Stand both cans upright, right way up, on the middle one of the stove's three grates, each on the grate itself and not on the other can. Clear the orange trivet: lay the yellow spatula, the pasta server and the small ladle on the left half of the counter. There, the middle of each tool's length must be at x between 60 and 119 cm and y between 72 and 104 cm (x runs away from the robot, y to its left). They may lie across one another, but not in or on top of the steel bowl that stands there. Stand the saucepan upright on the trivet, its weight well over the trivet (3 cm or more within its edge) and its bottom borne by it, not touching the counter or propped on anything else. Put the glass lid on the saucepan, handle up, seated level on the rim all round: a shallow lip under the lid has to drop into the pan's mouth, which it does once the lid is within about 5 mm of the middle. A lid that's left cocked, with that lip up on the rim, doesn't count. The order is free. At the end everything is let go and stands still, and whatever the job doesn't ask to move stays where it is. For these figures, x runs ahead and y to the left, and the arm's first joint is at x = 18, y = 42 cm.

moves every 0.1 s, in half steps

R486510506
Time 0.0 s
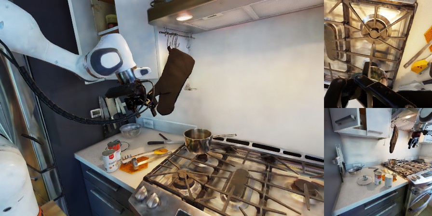C514 R480554417526596513415516551088e380471325

R472520515502500501500
R451536527506498501500
R437546538509498500500
R426552542511498501500
R420552541511498501500
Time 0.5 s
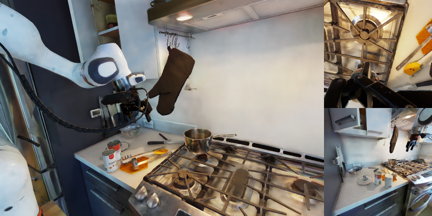C514 R472562423525596515414515549088e379471325

R419550538511500501500
R419546538513500502500
R420546536513500502500
R420546536513500502500
R421546534511500501500
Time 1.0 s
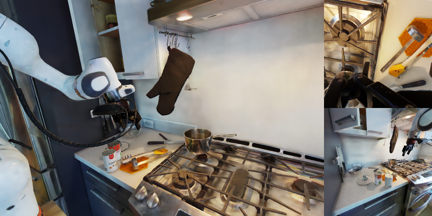C514 R458573430524595520413512549088e379471325

R421548537511498501500
R421548537511498501500
R423550538513500502500
R424552541512500504500
R426556542510500503500
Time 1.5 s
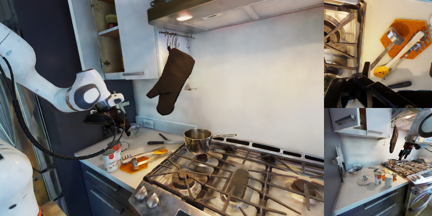C514 R444582437523594526413509548088e379471327

R425556543510498503500
R427556544509498504500
R425558543509498504500
R427558544509500504500
R426558546509500504500
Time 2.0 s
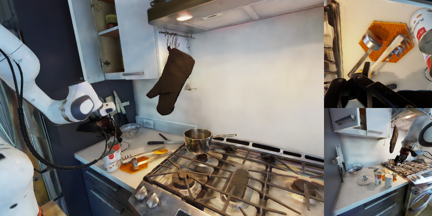C514 R430592444521593531412505546088e381470335

R427558544509500504500
R438554541508500502500
R459542529506500501500
R470536525
R475530523504500500500
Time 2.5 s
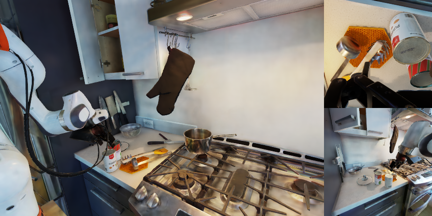C514 R418601450520592534411502546088e382470344

R477524524
R479520525506500501500
R481516524
R487512522
R489510522
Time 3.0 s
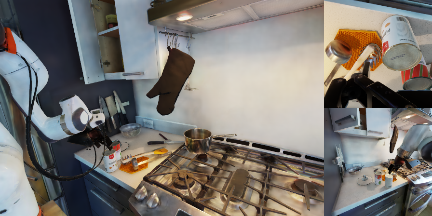C514 R413605452520591536411501545088e382470350

R489508522
R489508522504498502500
R489508522
R496504518
R499500515
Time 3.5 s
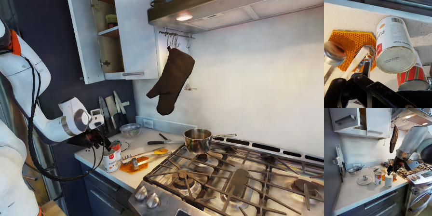C514 R411607453519591537411501545088e382471352

R502498514
R502496514
R503496513
R501496512
R502498510
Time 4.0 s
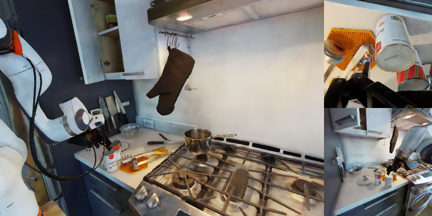C514 R411607454519591537411500545088e382471353

R501500507
hold
hold
hold
hold
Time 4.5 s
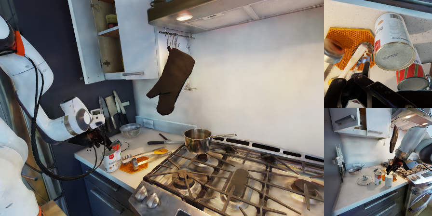C514 R411607455518591537411500545088e383471354

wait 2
R504518504
R510536512
R514550518
R516556521e497524583
R515556523e497526583
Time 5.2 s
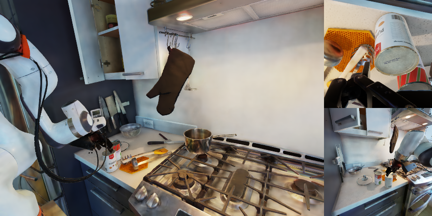C514 R412611457519591538410500544088e383473360

R514554522e494528580
R514552518e493528572
R516546512e488526565
R521542508
R521538506496500494500
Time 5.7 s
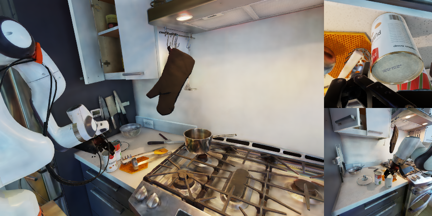C514 R412617460516591539411497545088e384475369

R518534504497500492500
R517532506497500492500
R516526503497500492500
R517522502499500493500
R515516501498500495500
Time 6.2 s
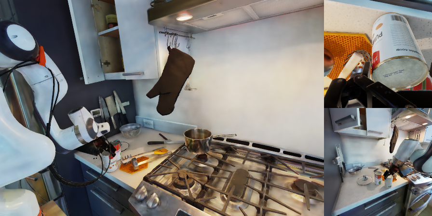C514 R413620461517591538410498544088e383477373

R513514500
R513514500
R512512499498502495500
R512512499
R507508499
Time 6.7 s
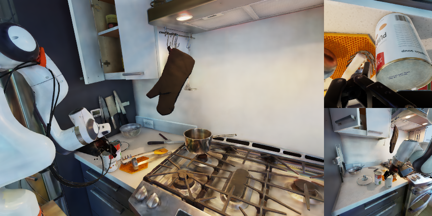C514 R414621460518591538411499546088e382478374

R502506501
hold
hold
R497496501
R498496499
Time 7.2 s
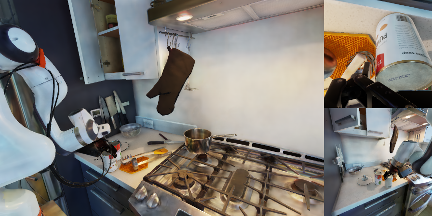C514 R414622461519591538411500545088e381479376

R501496498
R502496496
R504496497
R502498496
hold
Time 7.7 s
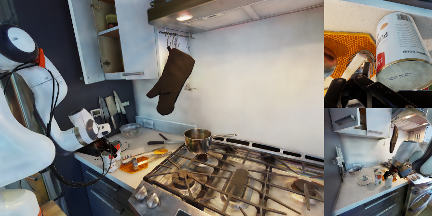C514 R415622461520590538411500545088e381479376

R497498496
R497500496
R497500496
R497500496
R497500496
R497500496
R497500496
R497500496499500502460
R497500496499498502460
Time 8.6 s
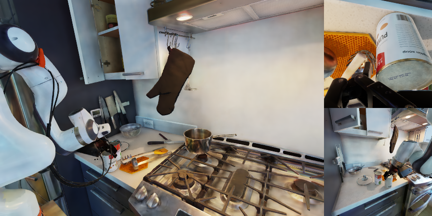C514 R414622461519591538411500545082e381479375

R499500497500498500460
R501500498500500500460
R501502498498500499460
R501502498498500499460
R503502499498500499460
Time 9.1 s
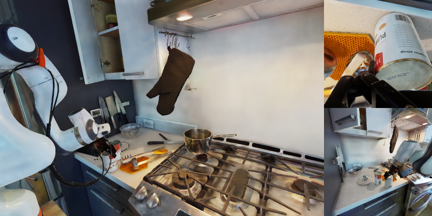C514 R414622461519591538411500545075e381478374

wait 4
R503480499
R503458499
R500414500
R493374505
R506356496505504507490e519452344
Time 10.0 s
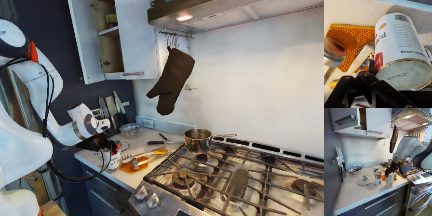C514 R417614459523591536411504546075e381475367

R525344486505508509490e505458331
R549356473505512509490e500466342
R569360465506516510490e497472349
R557374475509514509490e494478368
R570376472511514510490e491482373
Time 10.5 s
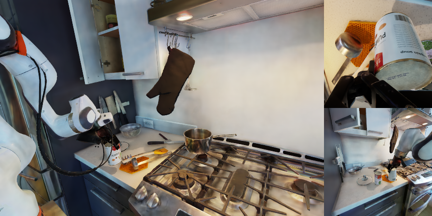C514 R424606455523592532413505549075e383471355

R582384469513516506490e490486386
R591394465513516504490e488490398
R596406463515516501490e487494413
R593422466514514498490
R587436469513512495490
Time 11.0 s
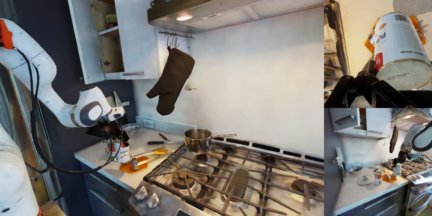C514 R441598445522593530417501556075e385470345

R582444474512512495490
R583446476512512495490
R587446478512512495490
R592448476512512495490
R596450476512514495490
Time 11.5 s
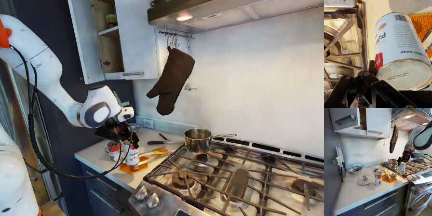C514 R456597436524593528421501561075e388469344

R599450475512514495490
R602452479512514495490
R605454482512514495490
R607454486512512495490
R611454488512512493490
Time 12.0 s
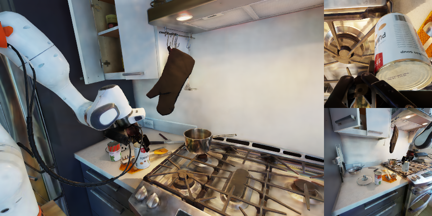C514 R471597427525593527425501567075e392469343

R613454489512514493490
R614452490511514492490
R615452488511514492490
R617452489511514492490
R618454487511514492490
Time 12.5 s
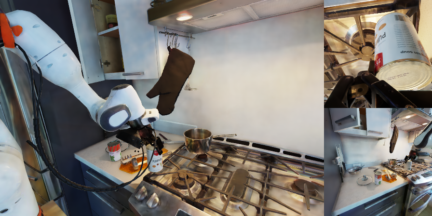C514 R487597419527593525430501572075e398470345

R619454485511514492490
R619454485510512494490
R620454483510512494490
R620454483508514493490
R622452484509514491490
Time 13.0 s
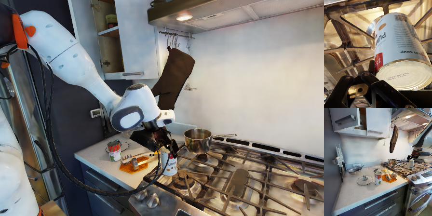C514 R503597410529593523435501576075e405471349

R622454484509514491490
R623454485508512493490
R600452496508510493490
R601452494508510493490
R604452493509512491490
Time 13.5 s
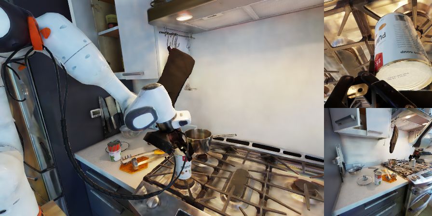C514 R518598404530593521440501580075e412473352

R614450487509512491490
R599450493509510491490
R603450491509510491490
R608450489509512491490
R617450484509512491490
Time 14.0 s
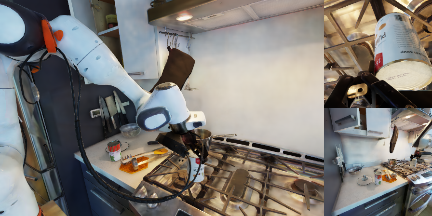C514 R531598398532593520444501583075e419476355

R600450491509510491490
R605450490509510491490
R608450489509512491490
R619448485509512491490
R603448491507510490490
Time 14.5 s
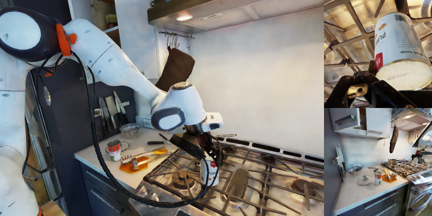C514 R544598392532593518449501586075e426480357

R605456490507510490490
R608464489507510490490
R617470484509512491490
R600466491507510490490
R587486500509508487490
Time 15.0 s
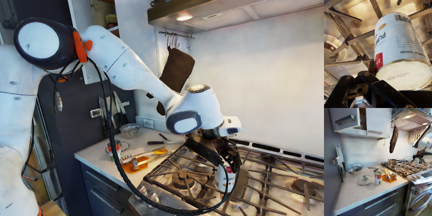C514 R556601386533593516453501588075e435485359

R571500510510506485490
R564506516511506483490
R561498517511506483490
R553490515508504484490
R547478514507504486490
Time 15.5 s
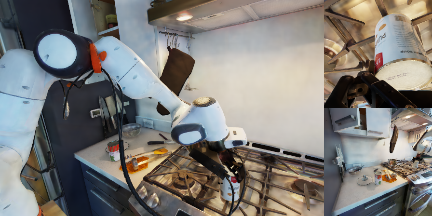C514 R560611385534593517454500589075e441490361

R538476514506504487490
R533478514506504487490
R530484512505504489490
R525488512505504489490
R522492511504504491490
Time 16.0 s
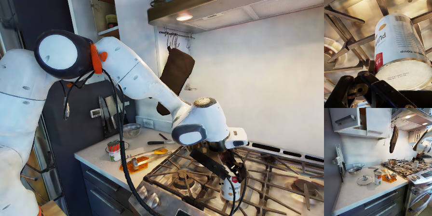C514 R560611385534592518454500589075e441491360

R517498511504504491490
R513502509504504493490
R513500509504504493490
R513500509504504493490
R513500509504504493490
R513500509504504493490
R513500509504504493490
R513500509504504493490
R513500509504504493490
R513500509504504493490
R513500509504504493514
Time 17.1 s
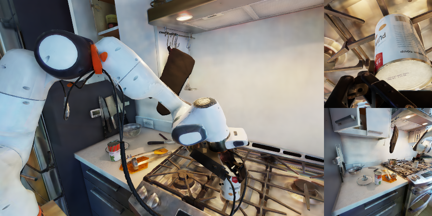C514 R561611385534592518454500589075e442491360

R513500509504504493513
R513500511504504493513
R515496510504504493508
R516482508504504491500
R515474505504504493500
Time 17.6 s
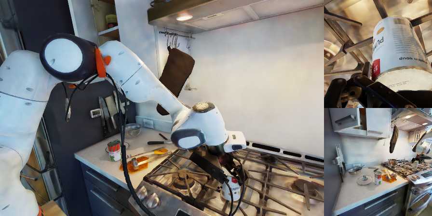C514 R561614386536592518455500589088e443492361

R513474502
R506478501
R502484501
R497490501
R495496502
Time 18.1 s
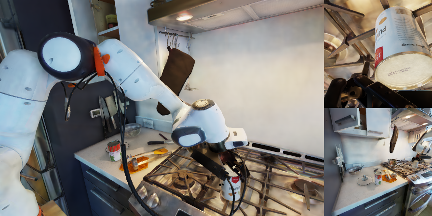C514 R563610386539590518456501590088e442492361

R493500501
R491498500
R476458495
R461416488
R436408499500496504500
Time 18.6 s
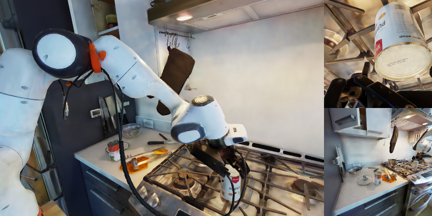C514 R562605386539590519455500590088e440489360

R412418510498494504500
R403442519497494505500
R396474531496492504500
R395494537496492504500
R396504540496492504500
